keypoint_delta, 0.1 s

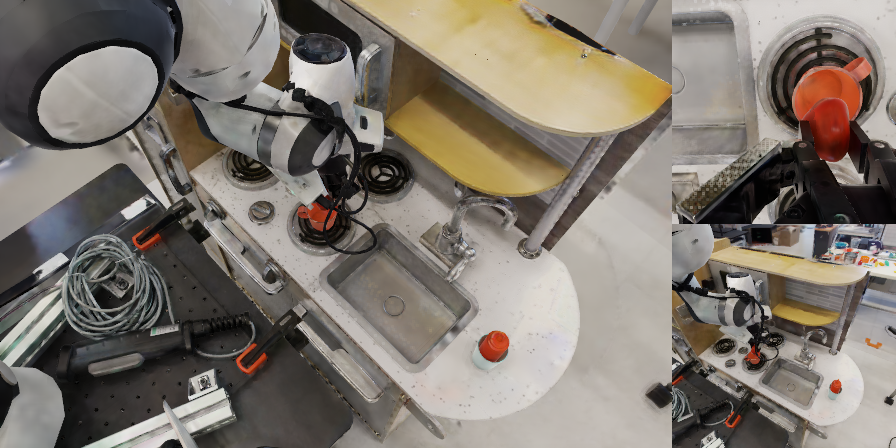R -13 798 518, 0 100 0, -67 0 74, 30. Camera 897, 0 87 50, 100 0 0

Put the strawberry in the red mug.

R490496497478500521519501477
